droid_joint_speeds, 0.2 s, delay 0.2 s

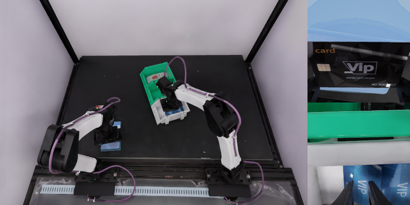R joints 39 119 88 -48 4 21, 343 -45 48, 17 5 -98, 30 -95 0, 14. L joints -13 80 36 -52 1 -25, 161 259 28, -11 0 -99, 19 -98 -2, 85. Camera -170 11 970, 51 3 -86, 2 -100 -2

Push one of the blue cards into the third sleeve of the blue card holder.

[-0.01, 0.03, -0.04, 0.08, -0.03, -0.03, 0.84, 0.02, 0.02, 0.04, -0.02, 0.00, -0.01, 0.08]
